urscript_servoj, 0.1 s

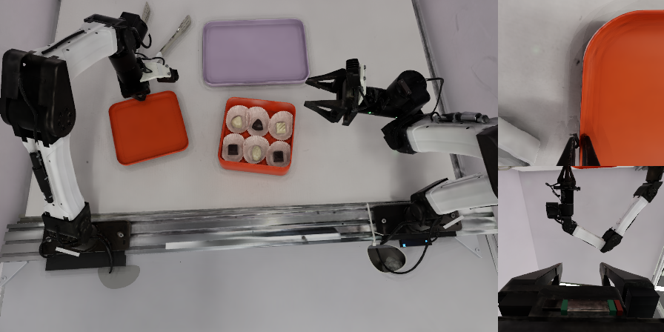R joints 25 81 22 66 -55 6, 240 -136 229, 18 98 6, -98 18 0, 49. L joints -18 122 91 -61 0 59, 371 281 34, -4 2 -100, -97 -23 4, 2. Camera -151 18 890, 34 -2 -94, -6 -100 0
servoj([0.4337, 1.4109, 0.3847, 1.1557, -0.9522, 0.1076]) # right
rq_move(116) # right
servoj([-0.3096, 2.1241, 1.5809, -1.0616, 0.0013, 1.0227]) # left
rq_move(250) # left

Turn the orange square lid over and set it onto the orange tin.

servoj([0.4351, 1.4006, 0.3811, 1.1551, -0.9507, 0.1098]) # right
rq_move(115) # right
servoj([-0.3093, 2.0663, 1.6237, -1.1160, 0.0025, 1.0229]) # left
rq_move(255) # left
